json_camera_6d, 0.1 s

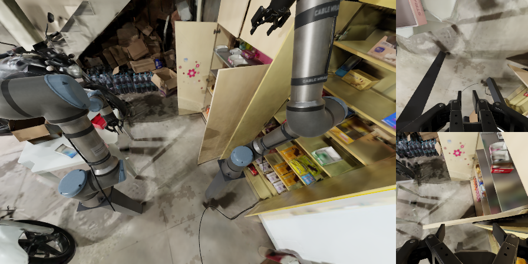R 289 -464 607, -19 18 96, 97 -12 22, 88. L -611 3 1001, 19 81 56, 71 -50 49, 24. Camera 1078, 11 -60 -79
{"right": {"position": [0.289, -0.464, 0.607], "rotation": [-0.155, -0.976, 0.154, 0.969, -0.119, 0.218], "gripper": 0.088}, "left": {"position": [-0.611, 0.003, 1.001], "rotation": [-0.675, -0.311, 0.669, 0.715, -0.503, 0.487], "gripper": 0.024}}

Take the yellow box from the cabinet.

{"right": {"position": [0.289, -0.464, 0.607], "rotation": [-0.155, -0.976, 0.154, 0.969, -0.119, 0.218], "gripper": 0.088}, "left": {"position": [-0.603, 0.005, 0.998], "rotation": [-0.669, -0.306, 0.677, 0.719, -0.496, 0.487], "gripper": 0.024}}
